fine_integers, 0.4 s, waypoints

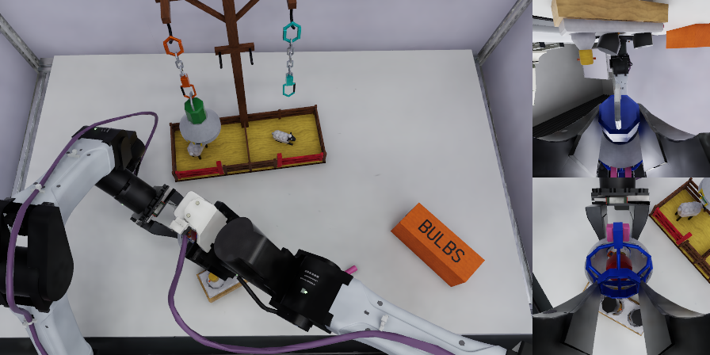R 233 72 211, 48 70 -53, 85 -53 6, 41. L 271 126 124, -41 -70 -58, 85 -52 4, 36. Camera 68 -35 899, 37 2 -93, 0 -100 -2
23320,7206,21063,-21019,-12124,-12204,4139,27086,12628,12401,21385,11694,-10674,3602

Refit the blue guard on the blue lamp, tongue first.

23302,7184,21030,-21008,-12153,-12175,0,27280,12446,12681,21353,11560,-10567,0
